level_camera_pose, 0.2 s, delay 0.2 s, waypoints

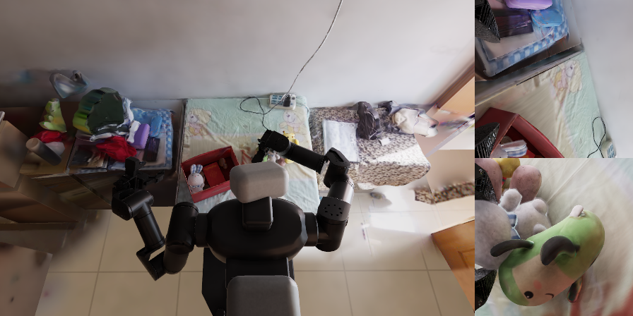R 181 1310 731, 20 93 32, -83 -2 56, 70. L -401 1160 561, 29 59 76, 92 3 -38, 92. Camera 1382, -1 89 46, 100 1 0
R545828433520593532417498556070 L400790390529559576592503462092

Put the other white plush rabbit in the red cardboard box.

R546825433520593532417499556029
